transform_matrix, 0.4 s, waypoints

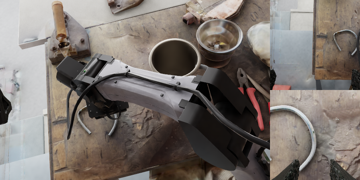R 340 69 80, 25 0 -97, 3 -100 1, 39. L 273 286 312, 49 -1 -87, 1 -100 2, 94. Camera 2 -2 712, 51 -1 -86, -21 -97 -12
right matrix: 0.967 0.028 0.252 0.340 0.029 -1.000 0.002 0.069 0.252 0.006 -0.968 0.080; gripper: 0.039
left matrix: 0.871 0.012 0.491 0.273 0.018 -1.000 -0.007 0.286 0.490 0.015 -0.871 0.312; gripper: 0.094

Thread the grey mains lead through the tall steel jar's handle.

right matrix: 0.967 0.021 0.255 0.347 0.020 -1.000 0.008 0.070 0.255 -0.003 -0.967 0.015; gripper: 0.038
